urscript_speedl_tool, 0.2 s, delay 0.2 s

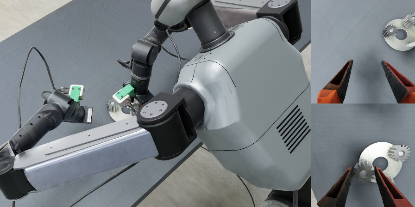R -61 1155 981, -16 98 -13, -63 0 78, 42. L -242 1139 921, 4 85 52, 100 1 -9, 63. Camera 1218, 0 76 65, 100 0 0

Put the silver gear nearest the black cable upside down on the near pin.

speedl(in_tool([-0.001, 0.001, 0.013, 0.00, 0.00, 0.00]), a=5) # right
rq_move(255) # right
speedl(in_tool([0.000, 0.000, 0.000, 0.00, 0.00, 0.00]), a=5) # left
rq_move(82) # left
